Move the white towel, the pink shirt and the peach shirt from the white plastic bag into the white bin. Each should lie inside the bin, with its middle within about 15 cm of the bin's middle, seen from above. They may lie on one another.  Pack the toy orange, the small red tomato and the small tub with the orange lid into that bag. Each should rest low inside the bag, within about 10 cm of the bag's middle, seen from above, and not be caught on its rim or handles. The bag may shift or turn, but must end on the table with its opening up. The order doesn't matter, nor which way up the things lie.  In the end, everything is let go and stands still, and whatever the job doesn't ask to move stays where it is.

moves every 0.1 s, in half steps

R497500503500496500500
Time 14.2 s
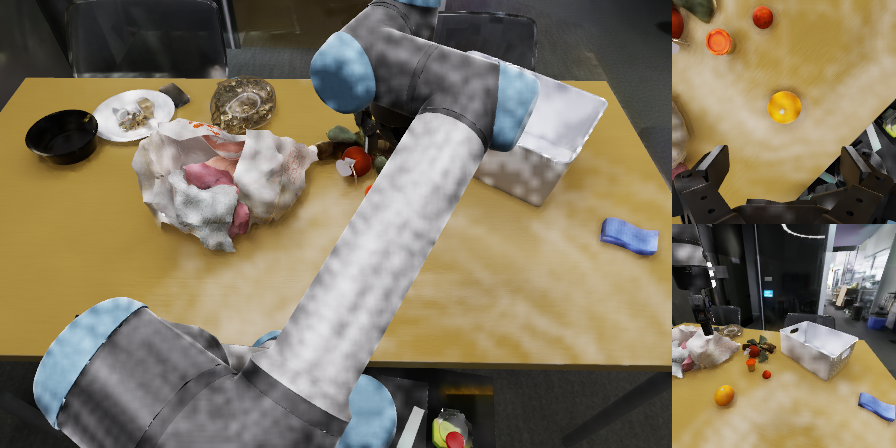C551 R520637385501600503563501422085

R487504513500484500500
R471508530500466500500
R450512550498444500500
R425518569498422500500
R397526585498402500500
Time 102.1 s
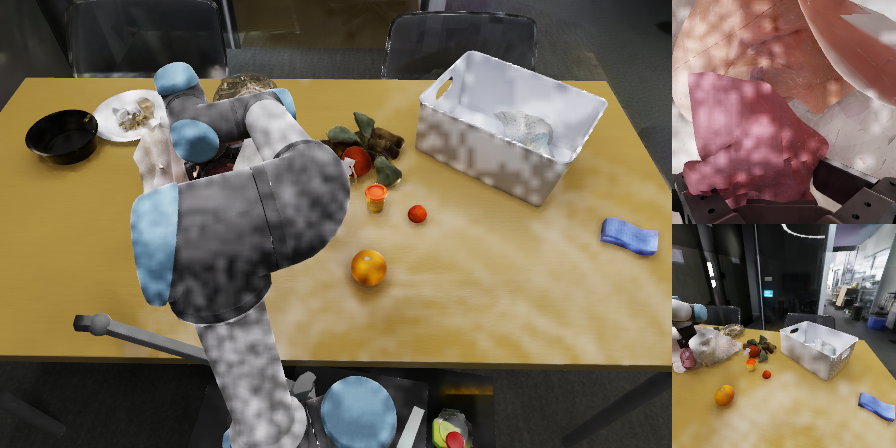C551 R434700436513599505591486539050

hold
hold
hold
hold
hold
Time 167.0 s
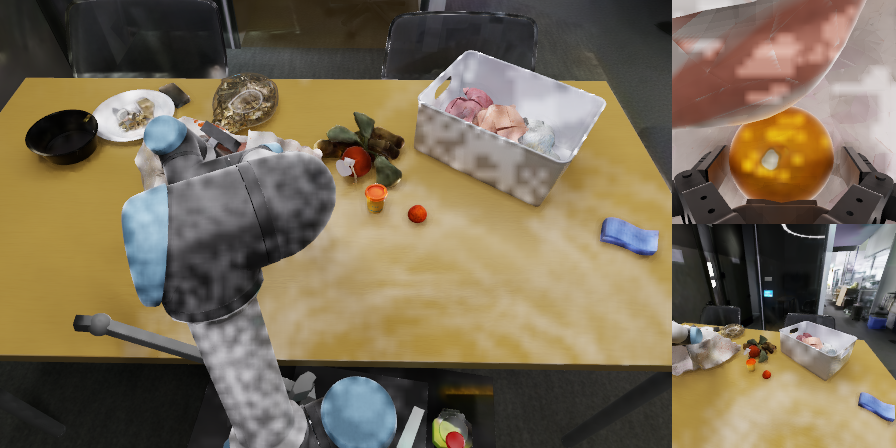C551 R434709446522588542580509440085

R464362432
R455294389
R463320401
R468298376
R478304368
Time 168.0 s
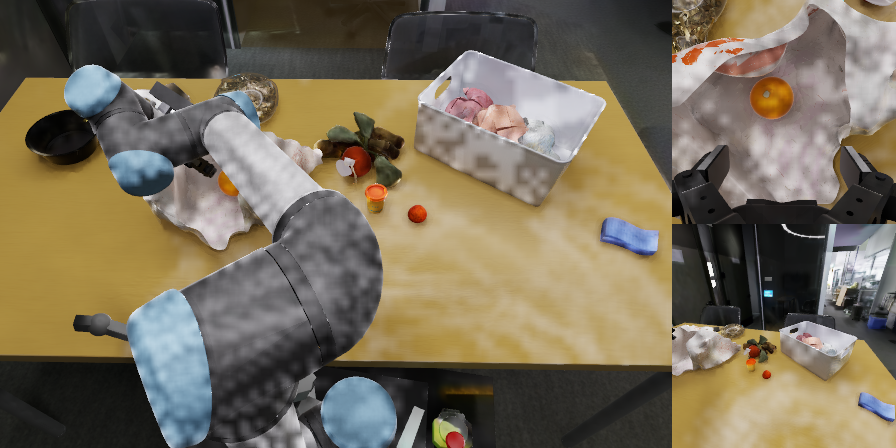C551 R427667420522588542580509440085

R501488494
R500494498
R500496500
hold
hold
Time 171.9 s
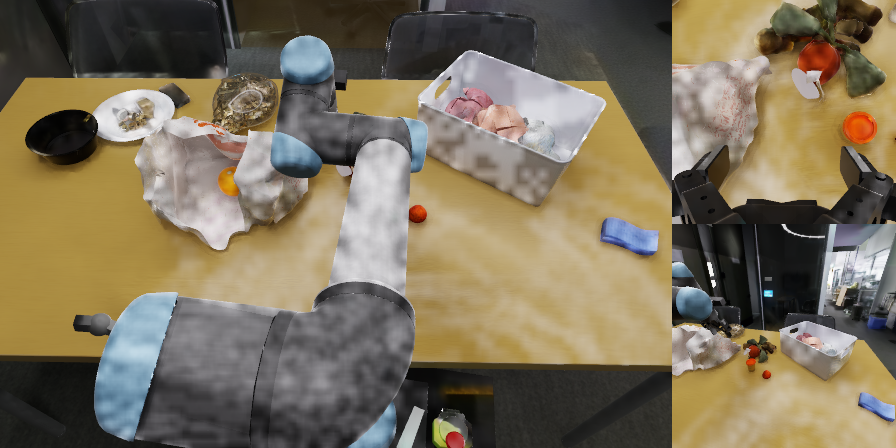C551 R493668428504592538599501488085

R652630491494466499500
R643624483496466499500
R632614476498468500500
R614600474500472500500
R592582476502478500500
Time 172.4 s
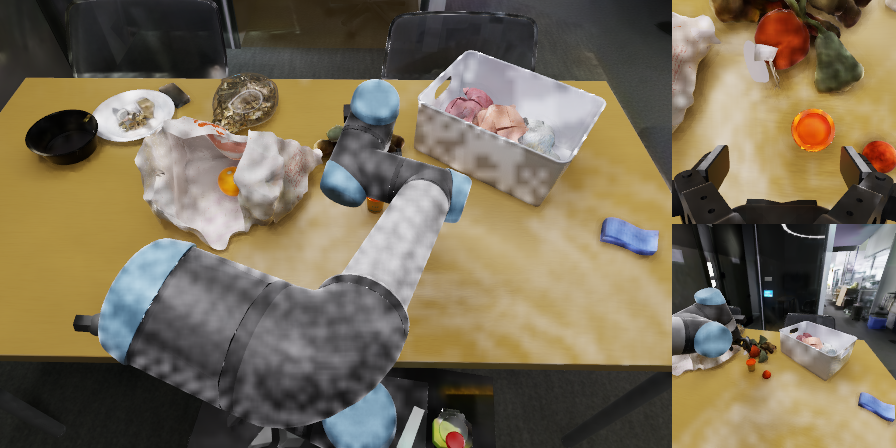C551 R514685426498593537600500505085

R566560480502484500500
R542538487502490500500
R525524491
R513514497
R507508497
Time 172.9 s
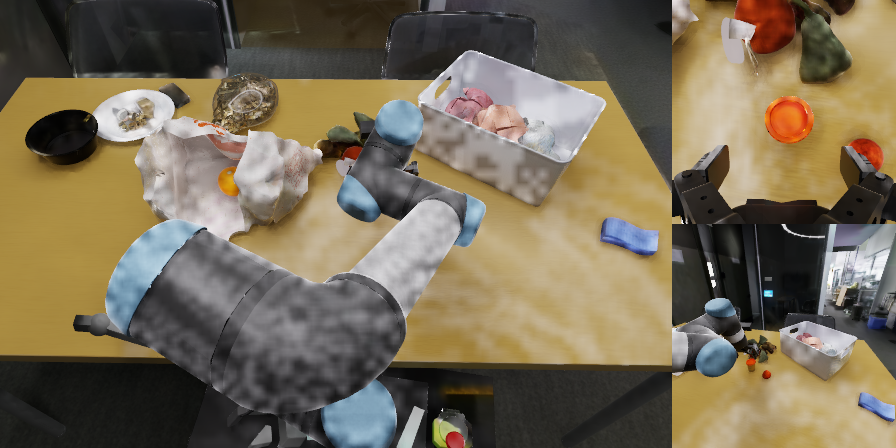C551 R520691424496593538599500511085

R502504498
hold
hold
hold
R501526515
R503578542
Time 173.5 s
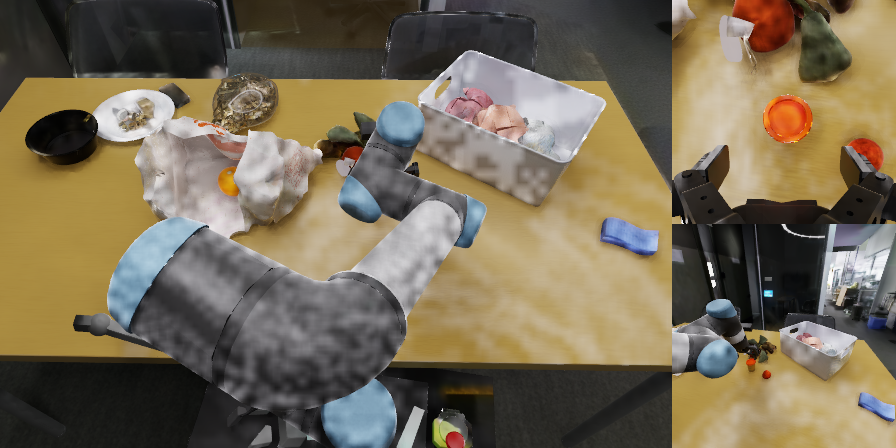C551 R521692424496593537599500511085

R500632564
R498644565
R497618551
R497578532
R496544516
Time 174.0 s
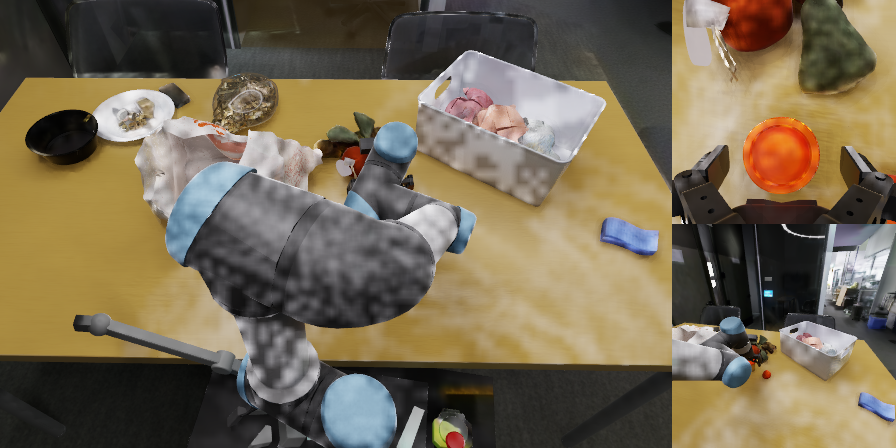C551 R521709432496593537599500511085

R498520508
R499508504
hold
hold
hold
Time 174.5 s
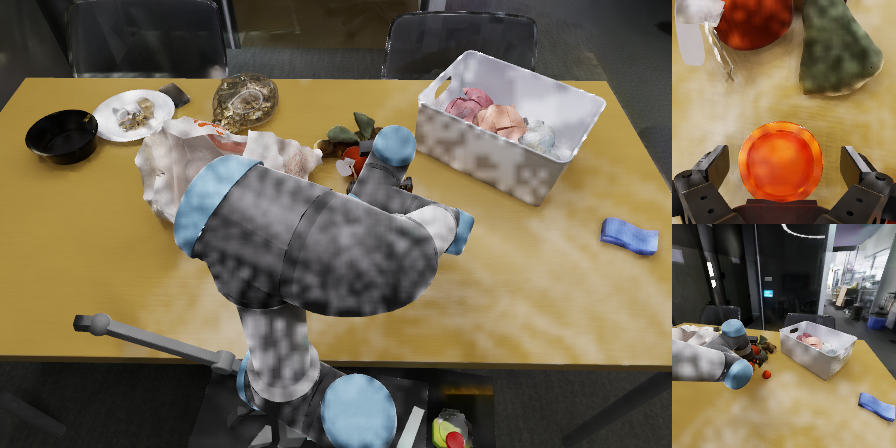C551 R521711433496593537599500511085

hold
hold
R500498500500500500460
R500498500500500500460
R500498500500500500460
hold
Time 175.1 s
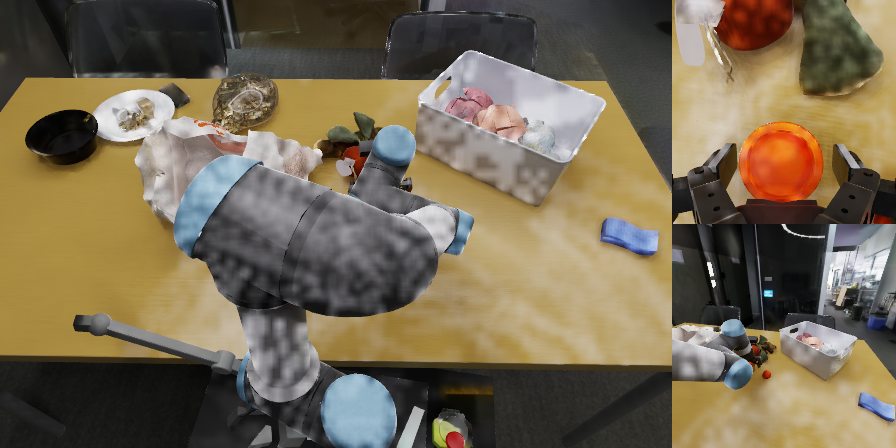C551 R521711433496593537599500511066

R500498500500500500460
R500500500500500500460
R500500500500500500460
R500500500500500500460
R500500500500500500460
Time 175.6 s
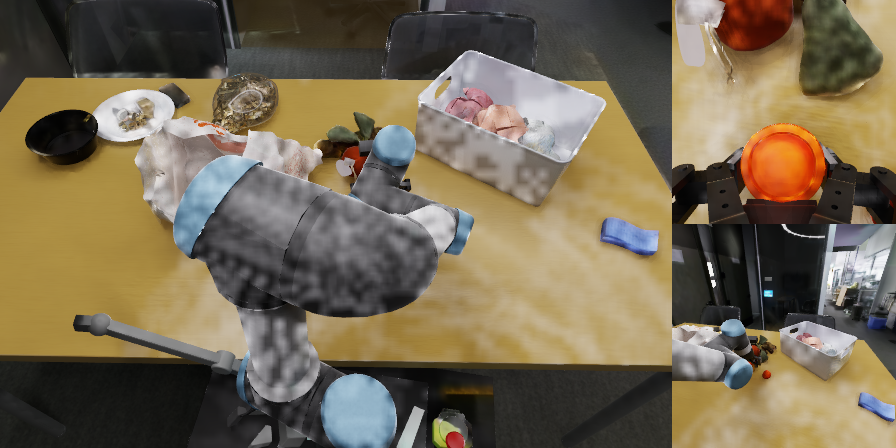C551 R521711433496593537599500511043

R500500500500500500460
R500500500500500500460
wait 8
R496494501
R480478506496506499490
R459450511494512501490
R432416518492520500490
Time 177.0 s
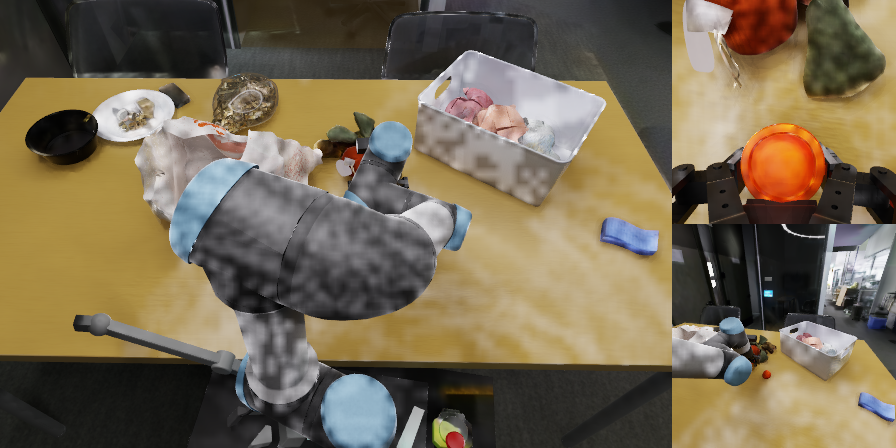C551 R518709434497593536600500509043

R404382517492528498490
R380350512494534499490
R360322501495538497490
R348304484499542496490
R345294467501542496490
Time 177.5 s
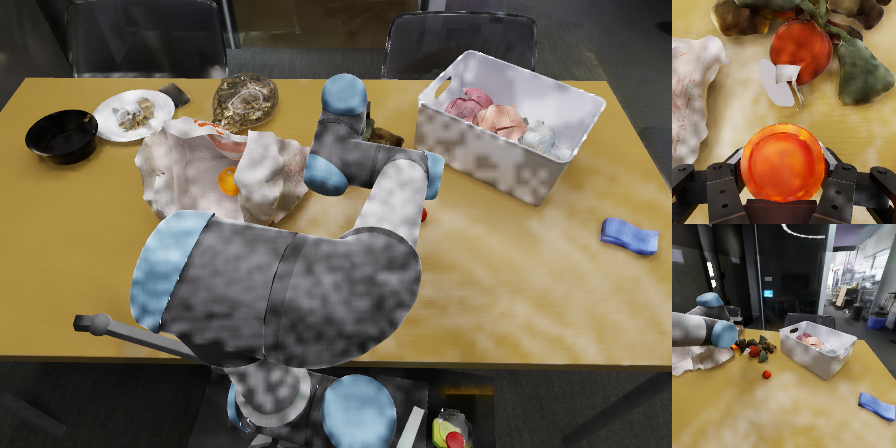C551 R501687435504594533600499491043

R380340467503532497490
R389346457505530497490
R400358451505528497490
R411368449507526497490
R430392456507520497490
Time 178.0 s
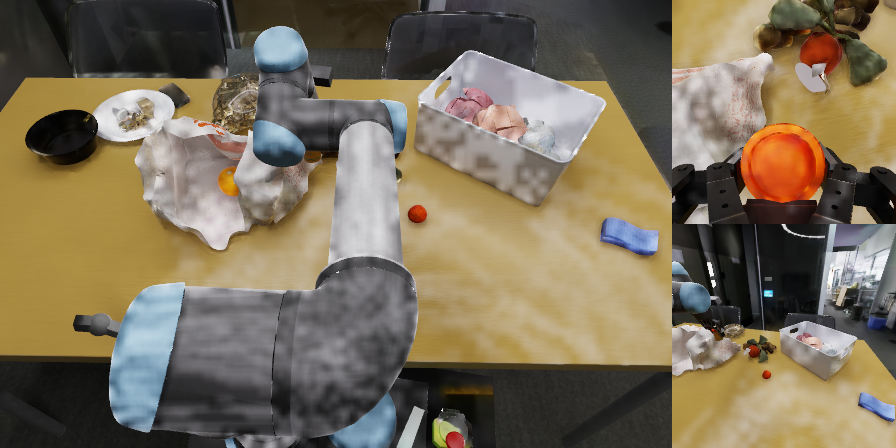C551 R484664429511594533597498475043

R454426467504514499490
R474454480502508498490
R486476489
R493486494
R497492497
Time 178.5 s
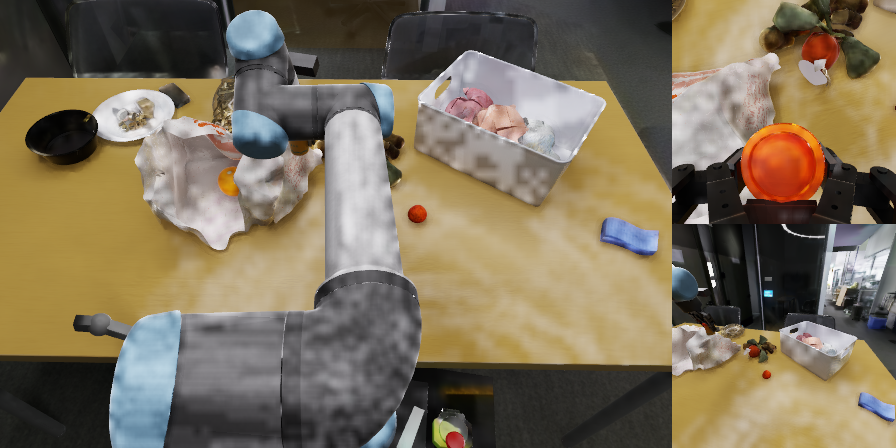C551 R479657425513593534596497471043

R498496500
hold
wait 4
R496500499
R484502498500506502490
R466502494497512503490
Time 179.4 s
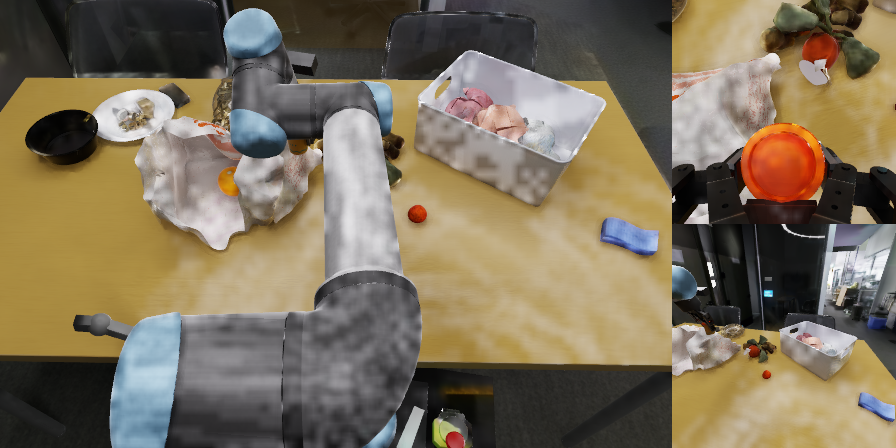C551 R478656425513593534595498470043

R443504491495520505490
R420506484493526505490
R398508479491534504490
R381508471491538502490
R367508464492542500490
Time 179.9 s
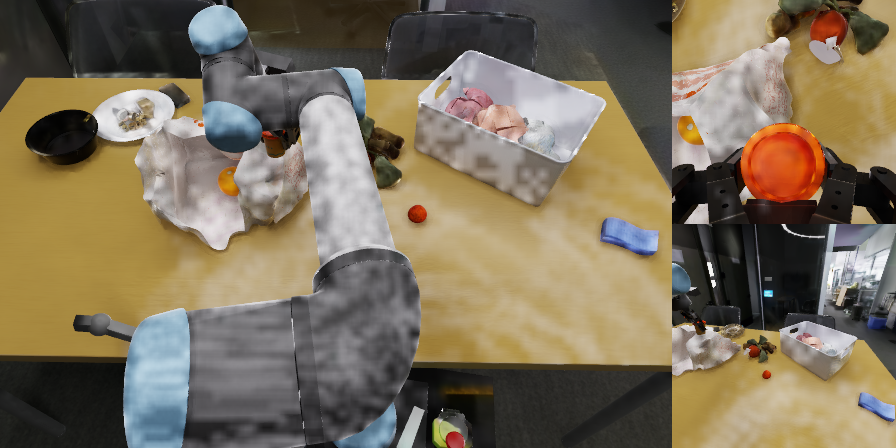C551 R466656423515594529590499457043

R360508456493546496490
R356506449495546495490
R359506444498546491490
R365504443502542490490
R375504443504538491490
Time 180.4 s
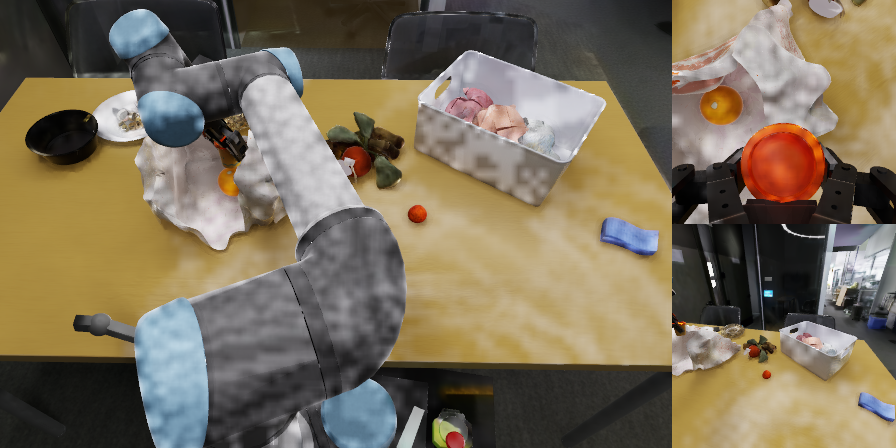C551 R445657415524594523577495437043

R391504447506534491490
R410504453506528493490
R434504465506520493490
R458504476503512495490
R476504486503508497490
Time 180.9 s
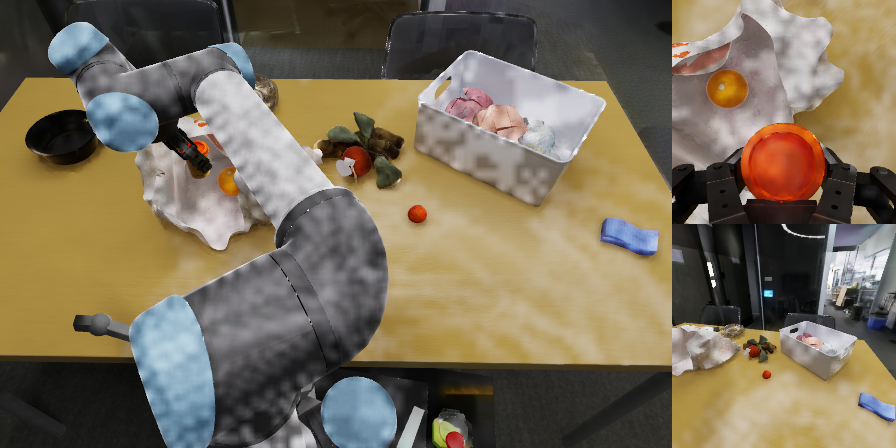C551 R432657409530593522568495427043

R487504493
R495504497
R496504499
hold
hold
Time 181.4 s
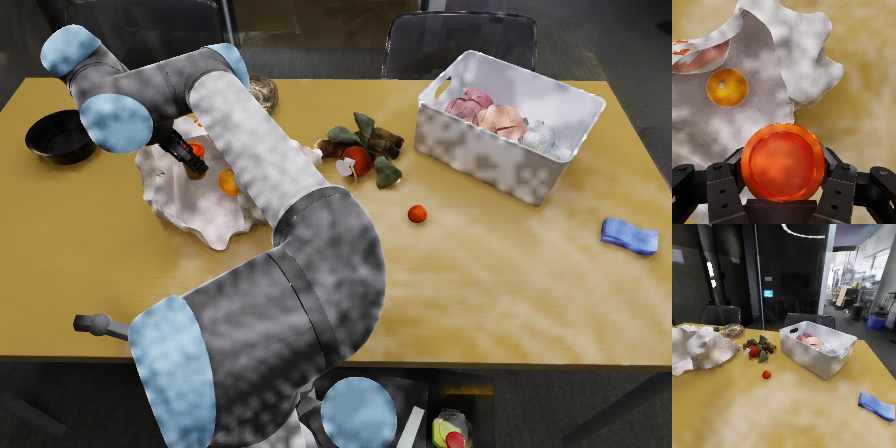C551 R431657408531592522567495426043

hold
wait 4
R500512508
R500552527
R501608551
R506670573
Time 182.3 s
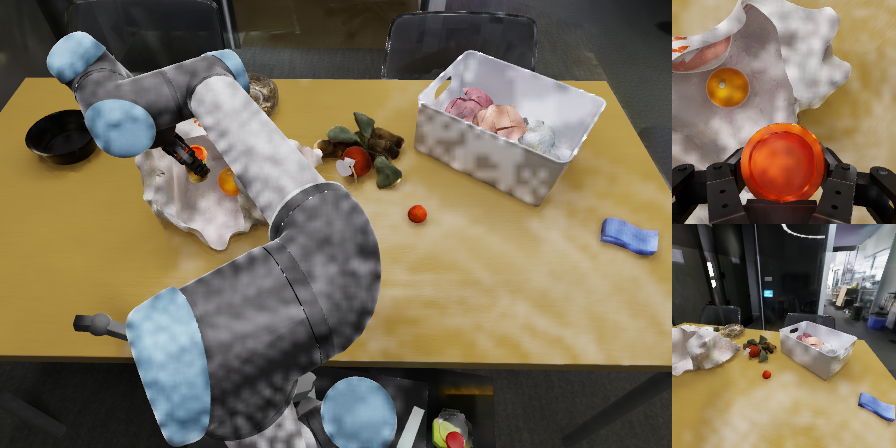C551 R431663411531592522567495426043

R514720583
R527750582500498502490
R526700559
R533696546
R534672532
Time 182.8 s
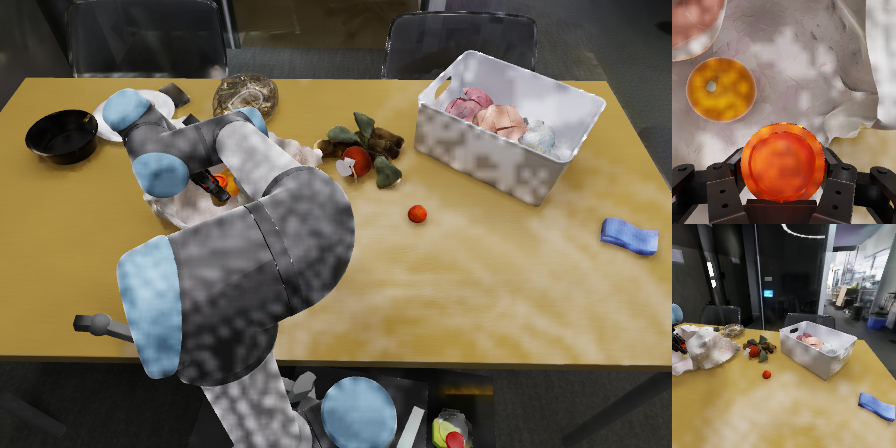C551 R434694422531593522567495426043

R530644521
R524602514
R515564505
R510534502
R506518501
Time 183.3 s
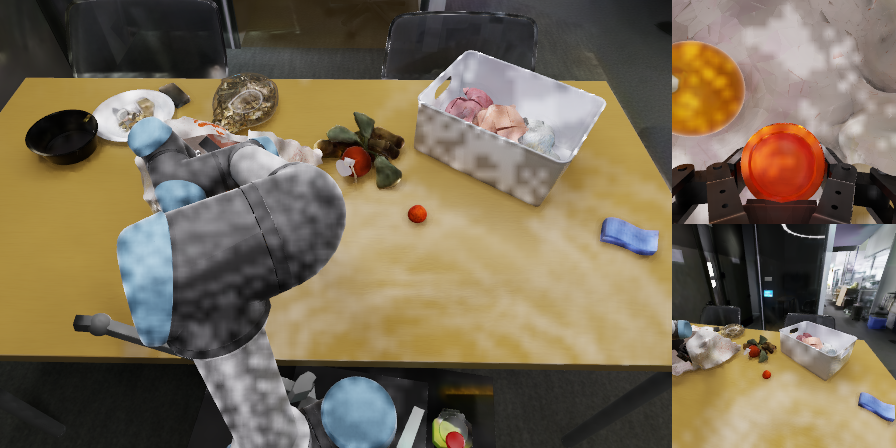C551 R437708424531593522568495426043

R504510501
R502506500
R500504500
hold
hold
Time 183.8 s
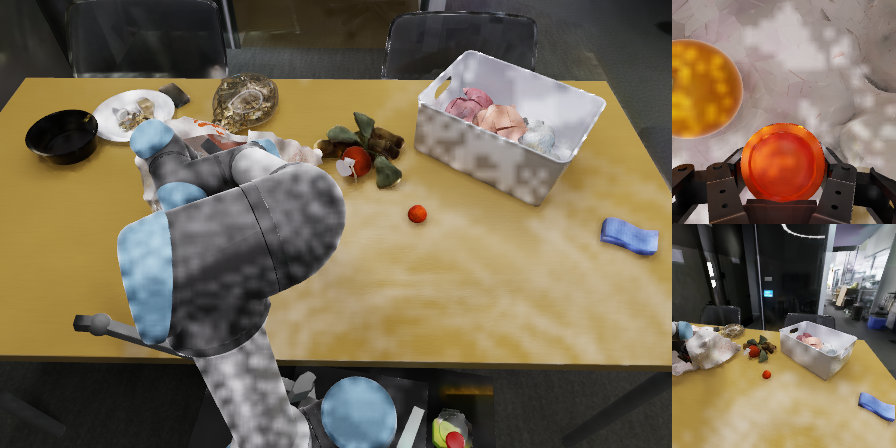C551 R437709424531593522568495426043

hold
hold
R500498500500500500522
R500498500500500500522
R500498500500500500522
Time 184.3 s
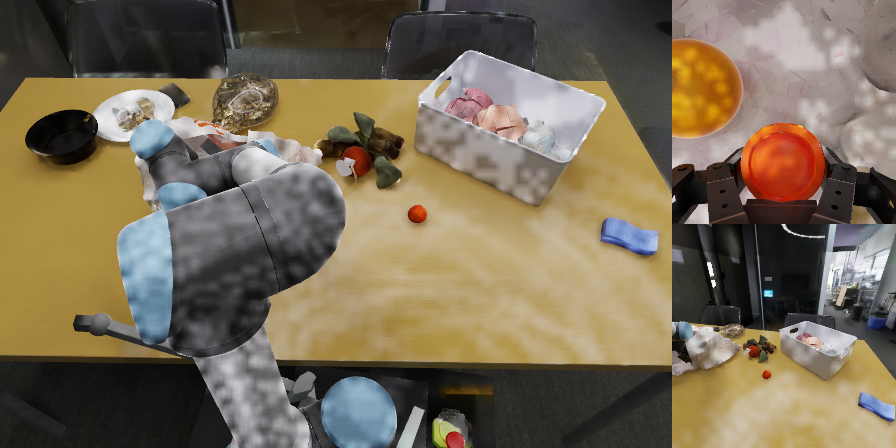C551 R437709424530593522568495426044

R500500500500500500522
R500500500500500498521
R500500500500500500506
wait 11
R498486500
R489450495
